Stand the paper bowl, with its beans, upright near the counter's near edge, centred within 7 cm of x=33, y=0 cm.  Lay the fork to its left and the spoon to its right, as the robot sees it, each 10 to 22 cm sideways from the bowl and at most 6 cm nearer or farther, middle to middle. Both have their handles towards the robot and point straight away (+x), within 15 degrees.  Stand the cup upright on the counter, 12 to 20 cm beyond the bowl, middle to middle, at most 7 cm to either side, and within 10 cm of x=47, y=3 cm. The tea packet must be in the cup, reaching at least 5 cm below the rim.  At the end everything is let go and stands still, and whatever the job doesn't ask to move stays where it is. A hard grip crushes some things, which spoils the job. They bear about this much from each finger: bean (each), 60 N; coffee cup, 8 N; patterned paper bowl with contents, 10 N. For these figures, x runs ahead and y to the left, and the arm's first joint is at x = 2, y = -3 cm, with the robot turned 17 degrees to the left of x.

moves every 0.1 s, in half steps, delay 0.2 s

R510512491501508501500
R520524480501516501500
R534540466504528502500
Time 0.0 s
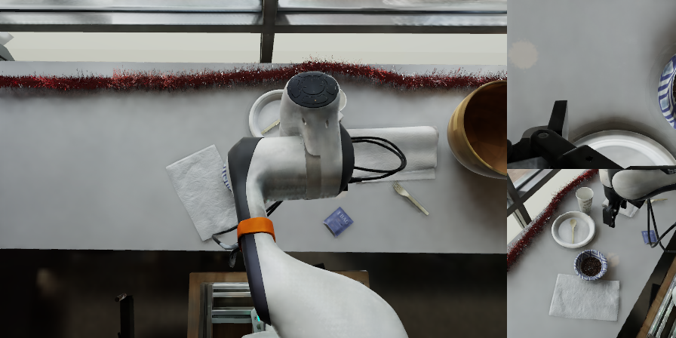C579 R524674284509598485400508494088e518569180

R546552456508536503500
R539546457508534503500
R541546450510536502500
R540546448511540503500
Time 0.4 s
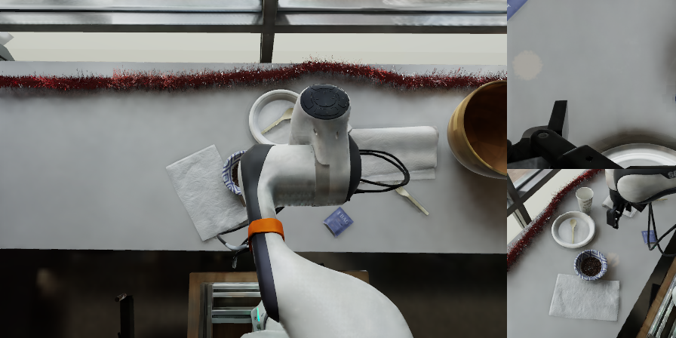C579 R529681280507598484400508505088e519569179

R537542451513538502500
R541544447513540502500
R541548444513542502500
R538542450513538502500
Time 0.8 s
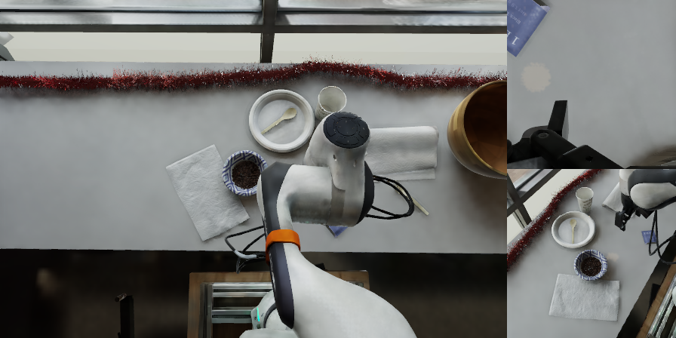C579 R536689274504599486403507522088e519569176

R540546448513540502500
R542548448511542501500
R538542452511538501500
R541546450510540499500
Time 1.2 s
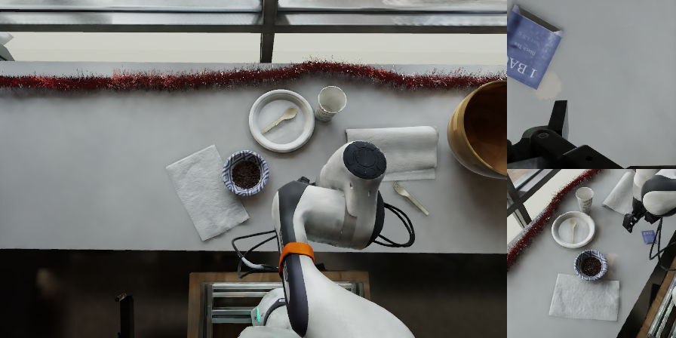C579 R542697266501599489408505540088e518569174

R545548449511540498500
R542544451511538498500
R542542454510534496500
R538536461507532496500
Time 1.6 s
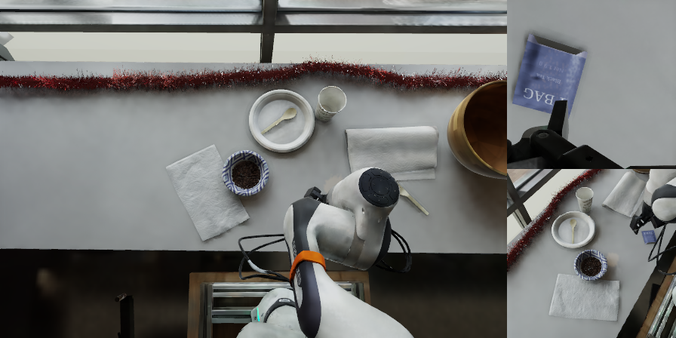C579 R549705259498600493418503557088e517570173

R534532466507528496500
R531528472504524496500
R527524476504518496500
R524520481502516496500
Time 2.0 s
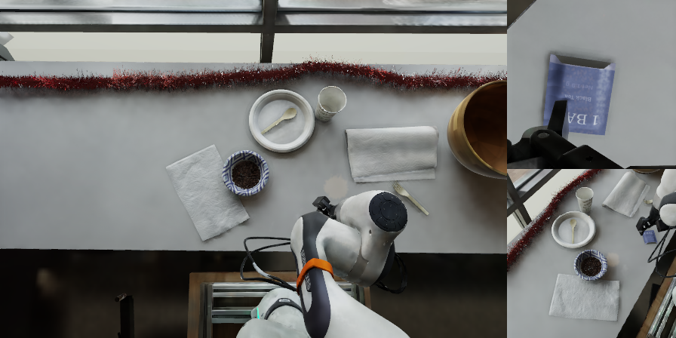C579 R553710254498600497427501568088e517570173

R521516484502514496500
R521516487502512496500
R521514487502510496500
R519516485502510496500
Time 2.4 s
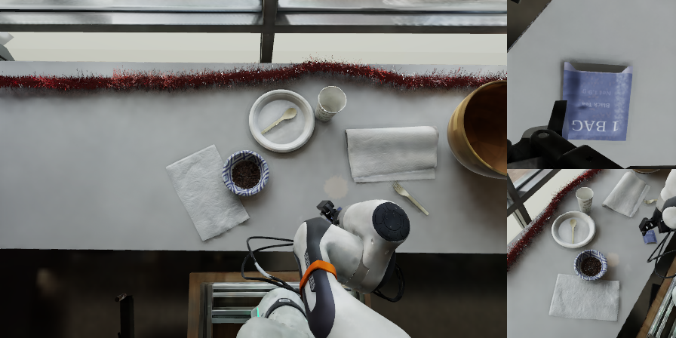C579 R556713251498600498432500573088e517569175

R519514485502510496500
R516510488502508496500
R512506492500506497500
R509504495
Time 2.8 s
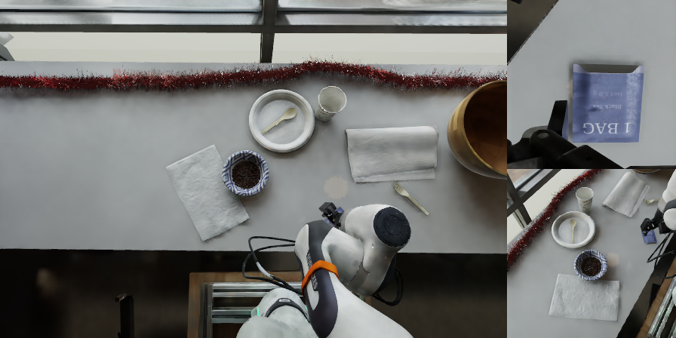C579 R557715250499600499435500576088e518569176

R509502498
R509502498
R509500498
R509500498
R506500497
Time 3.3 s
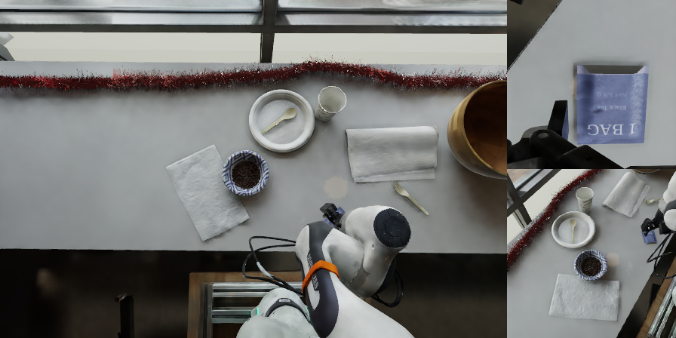C579 R558716249499600499436500577088e518569176

hold
hold
hold
hold
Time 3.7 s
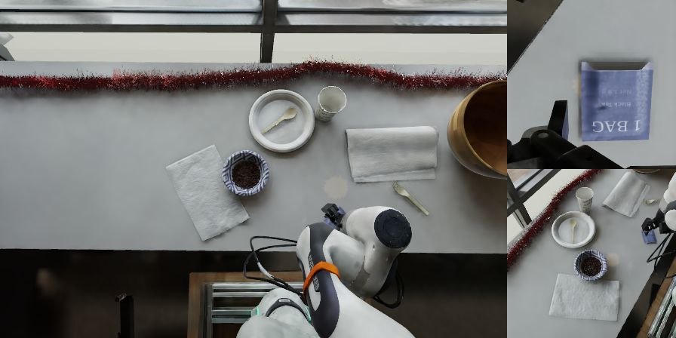C579 R559716249500600499437501577088e518569177

R501516499
R506532500
R507554499
R509566498
R507566499
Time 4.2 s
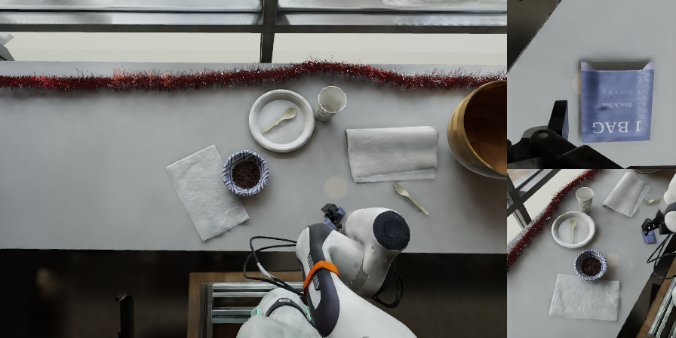C579 R559718249500600500437500578088e519569179

R506560500
R504550504
R502542509
R504532513
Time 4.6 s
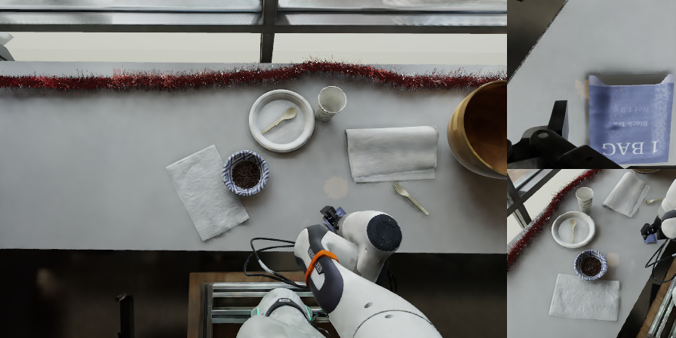C579 R560726248501600499438501579088e525569190

R505528514
R505524514
R505522512
R505522512
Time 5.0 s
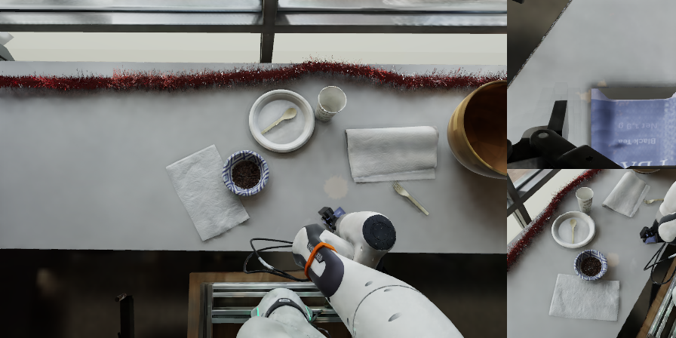C579 R560731247500600499438501579088e528570198

R505518512
R504514513
R504508513
R502504511
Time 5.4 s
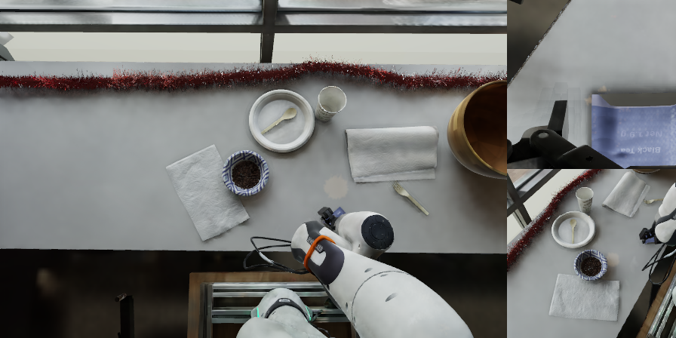C579 R560734247500600499438501579088e529571202

R502502511
R502500511
R502500509
R503500506
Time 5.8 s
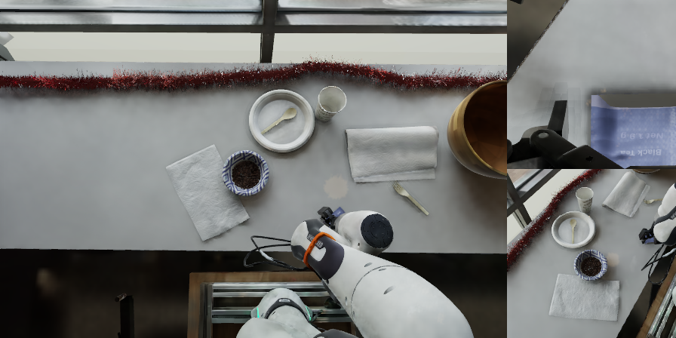C579 R560735248500600499438501578088e530572204

hold
hold
hold
hold
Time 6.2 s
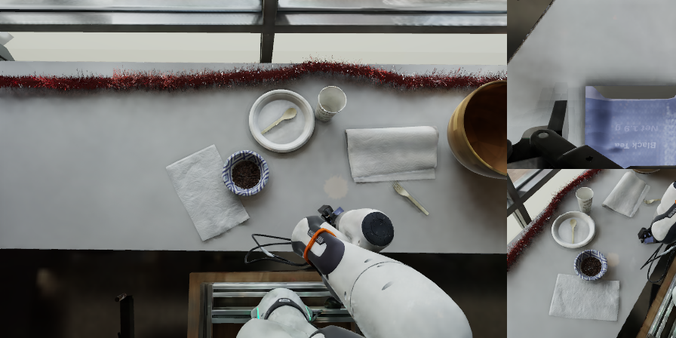C579 R561735249500600499437501577088e530572205

hold
hold
hold
hold
hold
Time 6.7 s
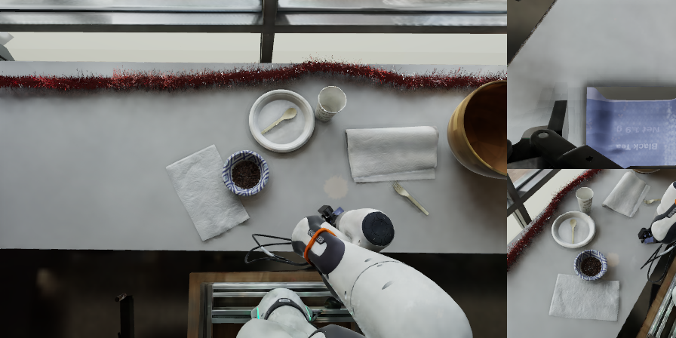C579 R560735249500600499437501577088e530572205

hold
R499498501501502501475
R499498501501502501475
R499498501500500500477
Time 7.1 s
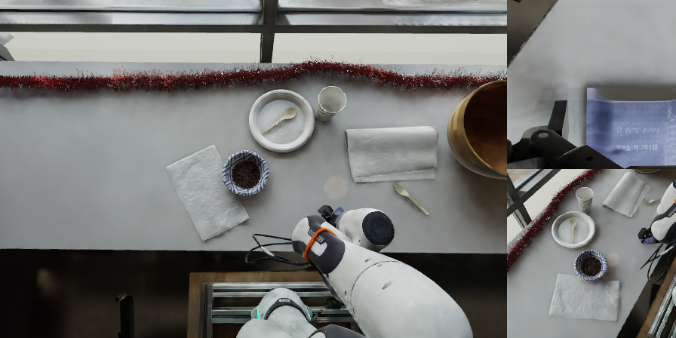C579 R560735249500600498437501577087e530572205

R497498500501500499487
R496502498
R496504496
R496504496
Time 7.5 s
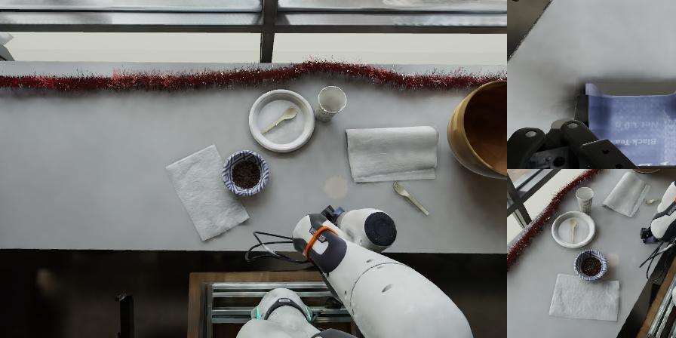C579 R561734249499600499437500578063e530572204

R496504496
R496504496
R496504496
R496504496
R496504496
R496486496
R496466496
R497430503497496503500
R504394510498494504500
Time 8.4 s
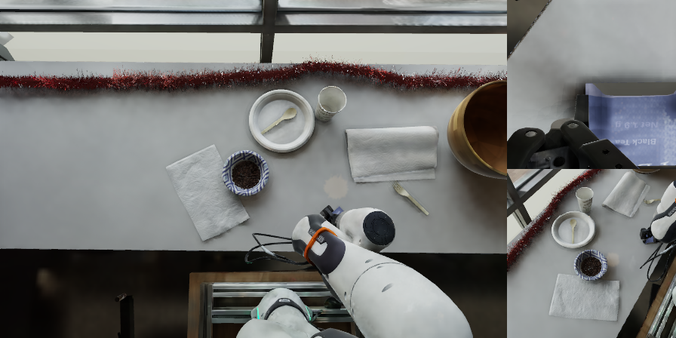C579 R560734249500600499436501577063e529571203

R510362532497482508500
R512342549495474510500
R511336560492462512500
R506340567489454515500
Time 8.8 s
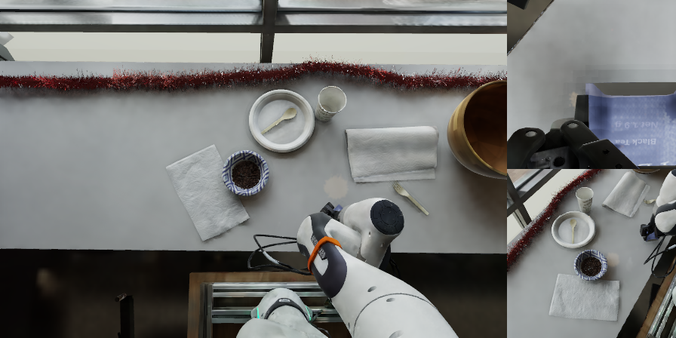C579 R559723251496600493431502572063e525569191

R505350571486450515500
R502358574484450515500
R501382577481450515500
R501402579478450514500
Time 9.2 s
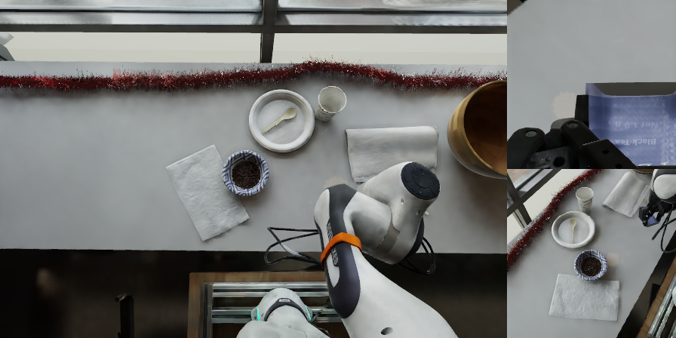C579 R560700260493599485417502555063e521569180

R504438582477450513500
R505468587474448513500
R507488588471448510500
R509498588470448508500
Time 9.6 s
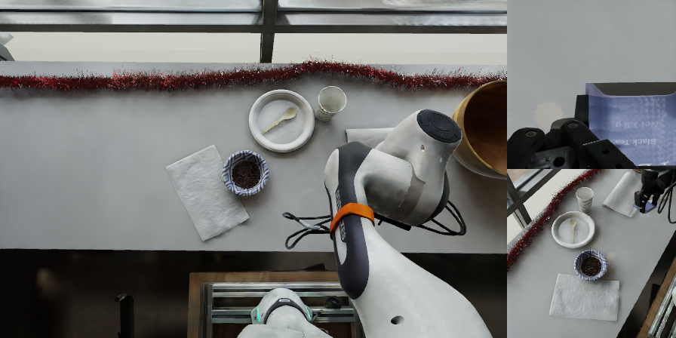C579 R560685269493596474405502533063e523569185

R512498588470448505500
R515496589470448503500
R516494587472448501500
R515492589473448500500
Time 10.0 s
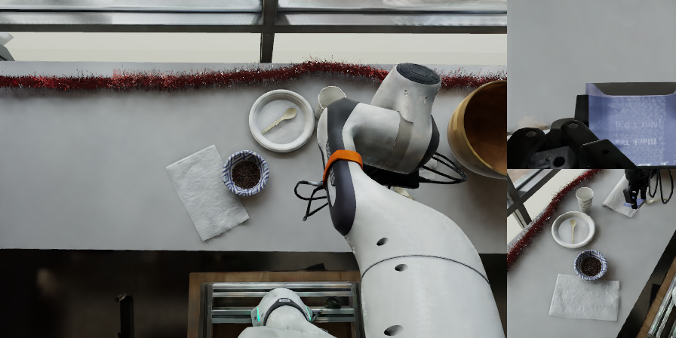C579 R559684279498592460400501507063e525571202

R515492589473446497500
R515492589472446496500
R514496590473448494500
R514498590473448494500
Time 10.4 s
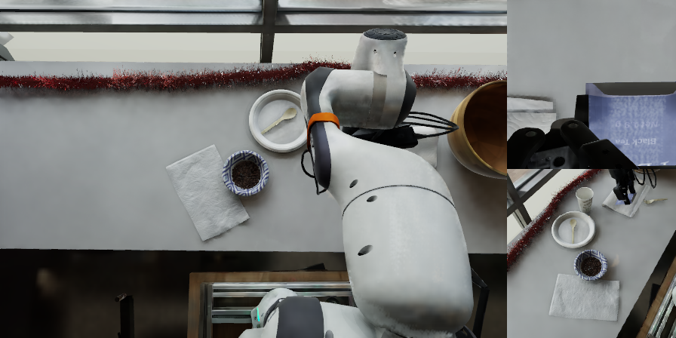C579 R560683289511585449402501481063e525576217

R514502590474448491500
R512504588474448491500
R511506590475450490500
R509506588477450489500
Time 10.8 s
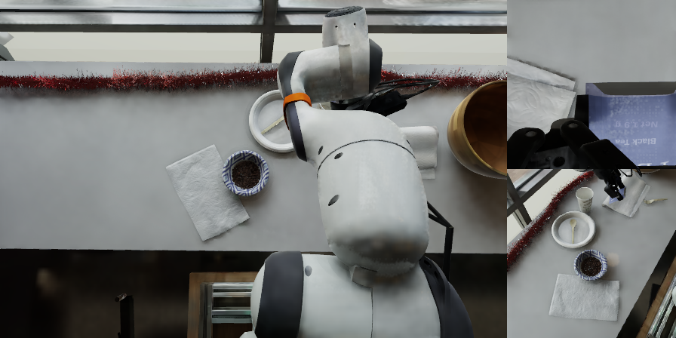C579 R561683300529578444410502456063e523582229

R509506588477450486500
R508506587478450485500
R507506588478450485500
R505506587480450483500
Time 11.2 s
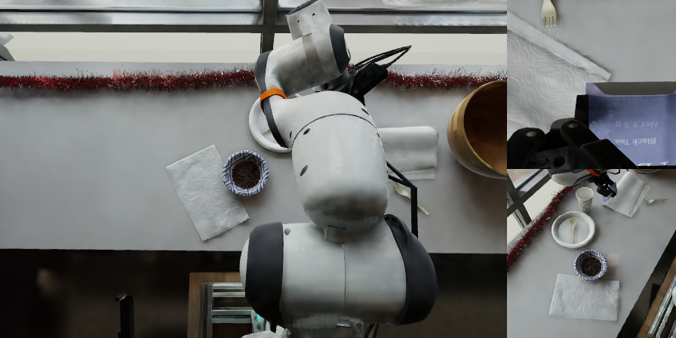C579 R562684311549568446425502434063e520588238

R505504587481450482500
R505504587484450482500
R505502587484448482500
R505504590487448482500
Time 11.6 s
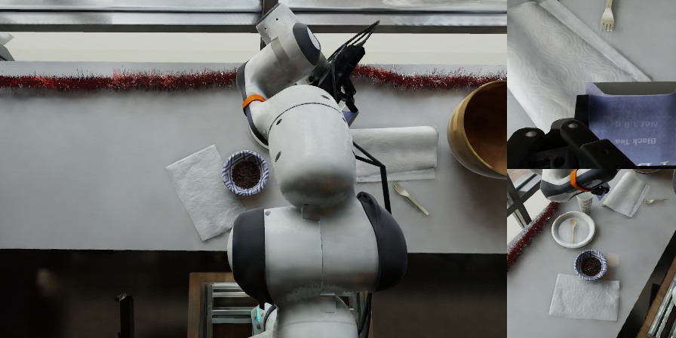C579 R563684321569557455444502417063e515593244

R504504588490448482500
R504506582491452484500
R502508562492462488500
R504508550493466490500
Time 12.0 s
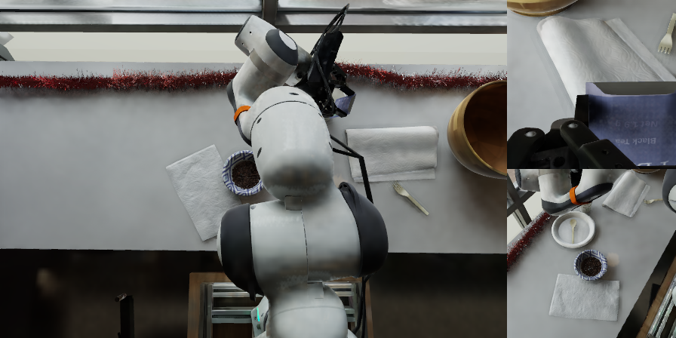C579 R563683333584546471467502406063e512596246

R505508541493470493500
R505508539495472494500
R504508531495476494500
R503508527496480496500
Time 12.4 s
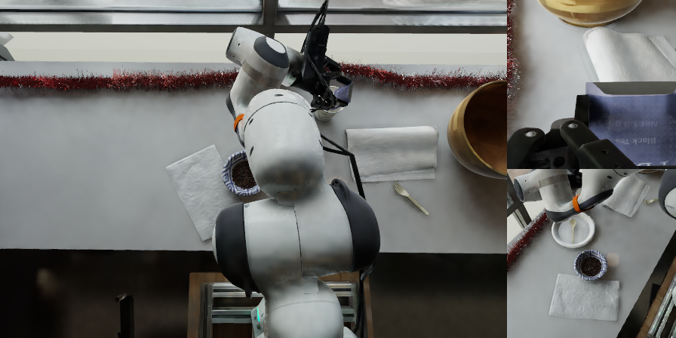C579 R563682341591539484482502402063e510598247

R503508524496482496500
R501510526496480496500
R501510526496480496500
R502512520496484498500
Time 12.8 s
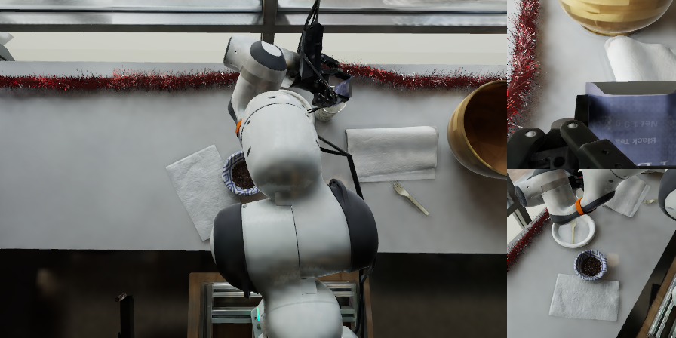C579 R564682344593535491490501401063e510598247

R502512514497488500500
R502512509497492503500
R501510507497494503500
R501510507497494503500
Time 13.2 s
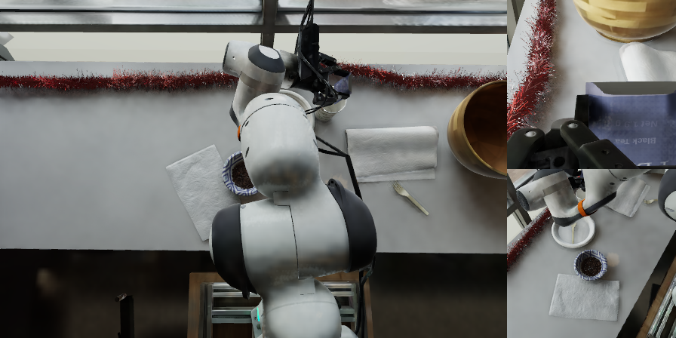C579 R564682346595532496495501400063e509598247

R501510507497494503500
R501508504497494503500
R501506501
hold
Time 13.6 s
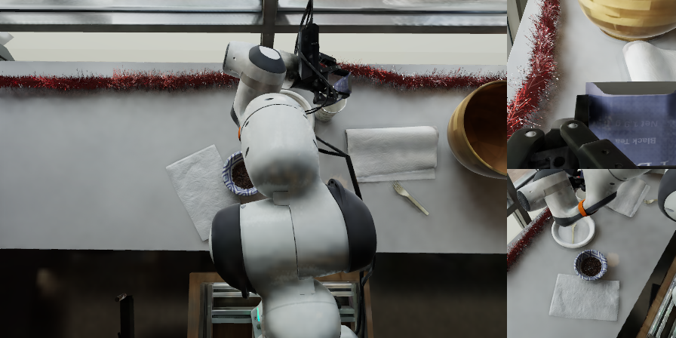C579 R564683347594533497497500400063e509597247

hold
hold
R499496499
R499496499
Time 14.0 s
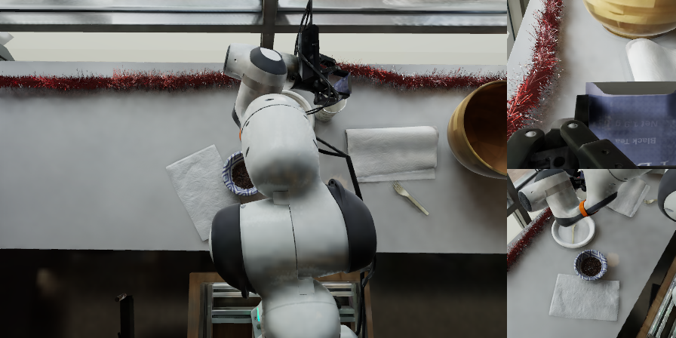C579 R564684347594533498499499400063e509597247

hold
R501496499
hold
hold
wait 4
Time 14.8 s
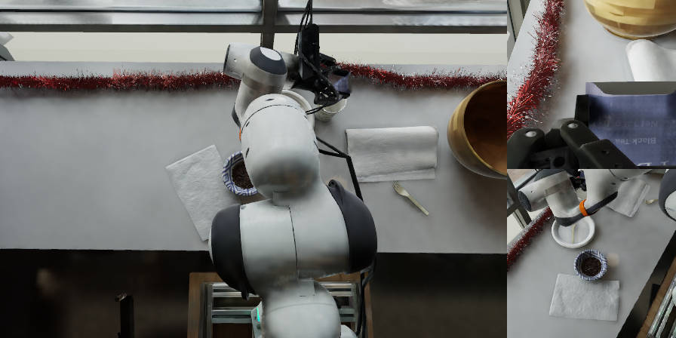C579 R564683347594533499499500400063e509597247

hold
R500510500
R500518500
R500536500
R501550501
R501562504
R503568506
R503558506506504497500
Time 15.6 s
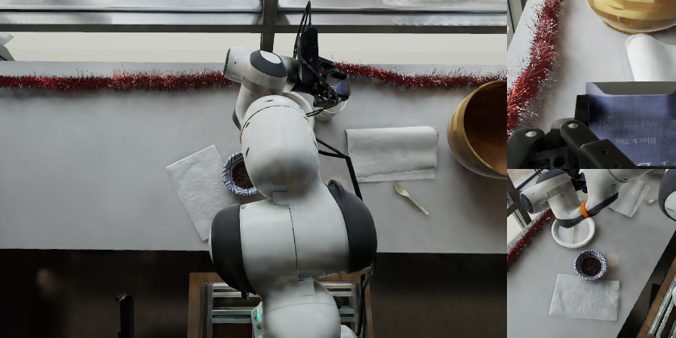C579 R563686346594534499500498400063e509598247

R502552509506504497500
R502544511506504497500
R502538514506504497500
R503534516507504499500
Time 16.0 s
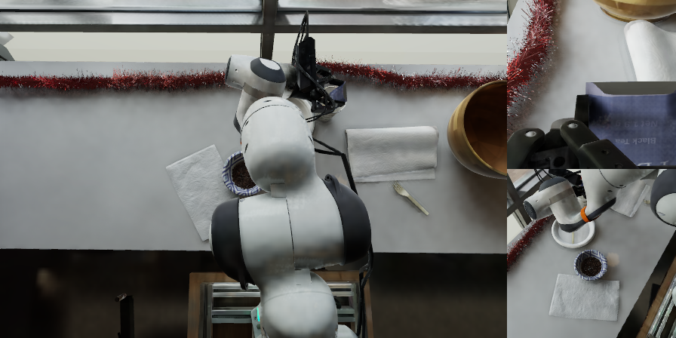C579 R563694345594534499500497400063e509600249

R503530516509504498500
R502530517509504498500
R502530517507504496500
R503532519506502497500
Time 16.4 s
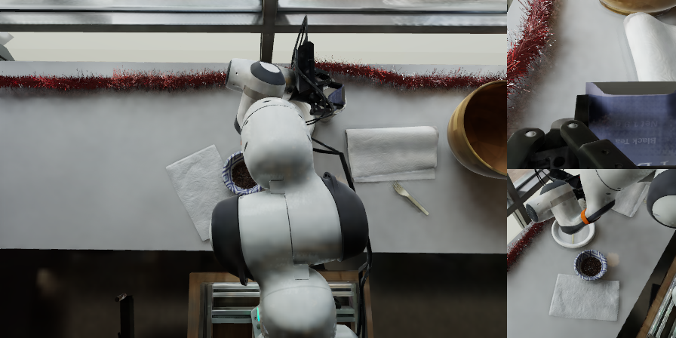C579 R563697345594534499500497400063e509602250

R503526519506502497525
R503522519506504497525
R503516519509504498523
R503514519509504498514
